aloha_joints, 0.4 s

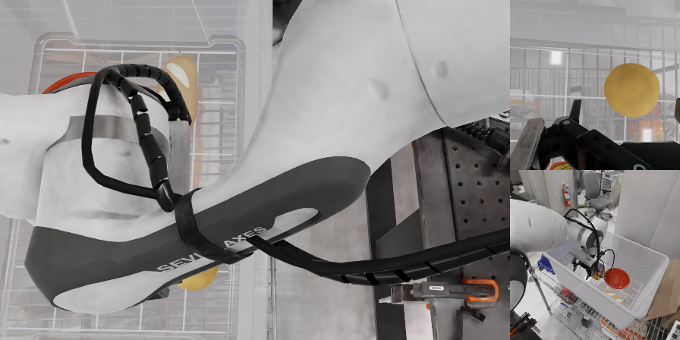R joints 4 62 3 -60 5 101 -1, 663 98 83, -38 10 -92, -6 99 13, 88. Camera 563 209 796, 0 -29 -96, -100 -2 0
[0.063, 1.080, 0.054, -1.050, 0.083, 1.757, -0.013, 1.00]

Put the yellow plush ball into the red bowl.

[0.061, 1.101, 0.060, -1.010, 0.099, 1.751, -0.006, 1.00]
